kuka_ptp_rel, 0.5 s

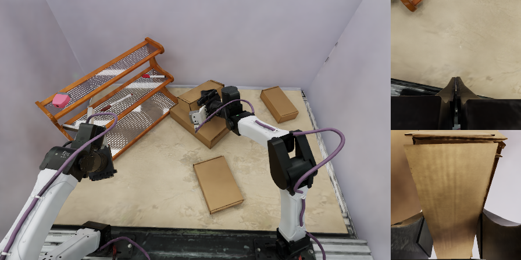R joints 24 120 86 11 -24 -97, 550 -24 160, 60 71 -37, 28 24 93, 50. L joints -8 58 59 -66 -8 -24, 199 287 165, 42 7 -91, 29 -96 5, 0. Camera -89 -3 856, 56 1 -83, 3 -100 0

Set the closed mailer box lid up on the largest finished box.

R: PTP_REL {A1 -0.12, A2 0.99, A3 -0.96, A4 1.71, A5 0.01, A6 -0.12}
R: GRIP(44.8)
